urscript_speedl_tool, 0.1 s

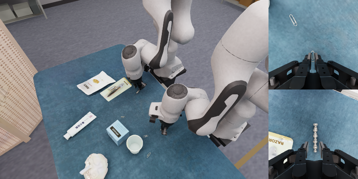R 23 745 601, 14 97 18, 80 0 -60, 26. L 153 754 327, 0 100 1, 24 -1 97, 7. Camera 795, 0 79 61, 100 0 0

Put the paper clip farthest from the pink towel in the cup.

speedl(in_tool([0.054, -0.041, -0.098, 0.00, 0.00, 0.00]), a=5) # right
rq_move(178) # right
speedl(in_tool([0.077, -0.066, -0.097, 0.03, -0.01, -0.10]), a=5) # left
rq_move(254) # left
